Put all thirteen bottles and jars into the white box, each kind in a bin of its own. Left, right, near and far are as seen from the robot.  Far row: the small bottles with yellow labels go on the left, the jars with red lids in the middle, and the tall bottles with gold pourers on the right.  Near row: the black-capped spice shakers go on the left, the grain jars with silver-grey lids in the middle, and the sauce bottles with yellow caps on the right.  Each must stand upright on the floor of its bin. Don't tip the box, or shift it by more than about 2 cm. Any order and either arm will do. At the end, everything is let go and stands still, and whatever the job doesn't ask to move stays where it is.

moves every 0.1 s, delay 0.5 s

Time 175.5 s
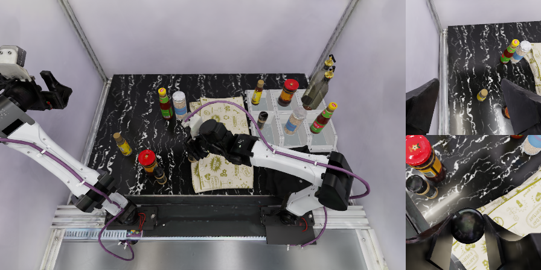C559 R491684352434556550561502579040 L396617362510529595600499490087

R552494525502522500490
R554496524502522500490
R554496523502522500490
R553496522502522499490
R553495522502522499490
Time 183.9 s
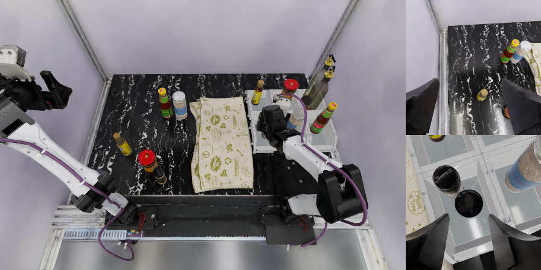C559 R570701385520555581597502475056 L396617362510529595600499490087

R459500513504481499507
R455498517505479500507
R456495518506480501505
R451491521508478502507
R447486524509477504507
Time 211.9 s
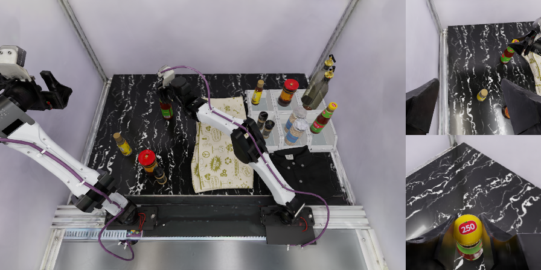C559 R451691425430520569570500571031 L396617362510529595600499490087

R497424504511500512490
R497425503512500512490
R505431495511500511490
R510436490509500510490
R514438486508500509490
R512427488510500511490
R509427491510500510490
R505427495511500511490
R504427496511500512490
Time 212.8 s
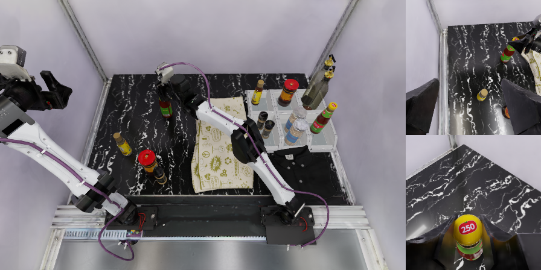C559 R450691425430522568570500571031 L396617362510529595600499490087

R504427496511500512490
R504427496511500512490
R504428497511500511490
R507429494511500511490
R508435492509500510490
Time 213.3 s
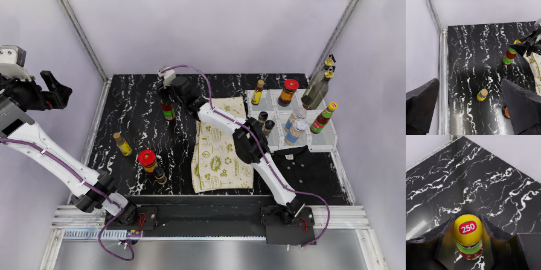C559 R452691423431524568570500571031 L396617362510529595600499490087

R509447491508500508490
R507462492506500506490
R507478494503500504490
R506488494
R506490495501500501490
R504485496502500502490
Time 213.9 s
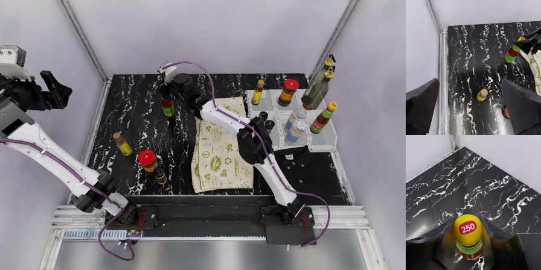C559 R455678421430517569570500572031 L396617362510529595600499490087

R502477497504500504490
R502474498504500504490
R502475498504500504490
R502477499504500504490
R501478499504500504490
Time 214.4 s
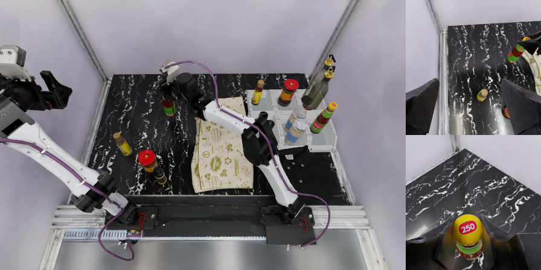C559 R457680418430519569570500572031 L396617362510529595600499490087

R501481499503500504490
R500484500503500503490
R499490501502500502490
R499497501
R499501501
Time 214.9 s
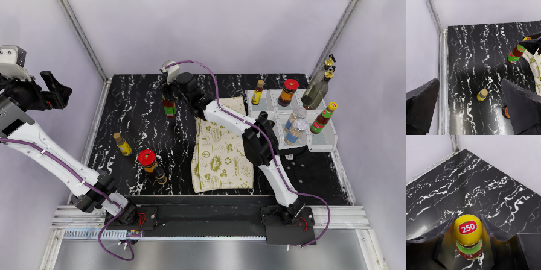C559 R457677418430518569570500572031 L396617362510529595600499490087

R499502501
R499502501
R499502501
R499502501
R499502501
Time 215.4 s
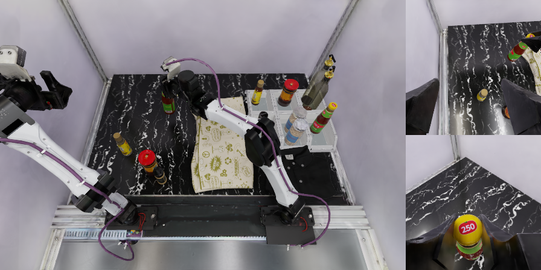C559 R457672418429514569570500572031 L396617362510529595600499490087

R499502501
R499502501
R499502501
R499502501
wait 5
R499503500
R506503499499501499490
R513502498499502499490
R526500496498505498490
R538497492496507497490
R551490491496509496490
R559477493497511498490
R563472495497512498490
R564476495498513499490
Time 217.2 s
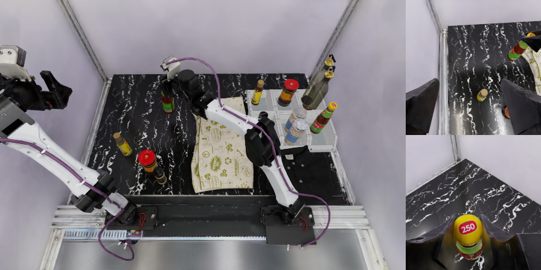C559 R458673417429514569570500572031 L396617362510529595600499490087

R562486493497513498490
R560499491496512498490
R558505491495511497490
R558507492495511498490
R558504493495512498490
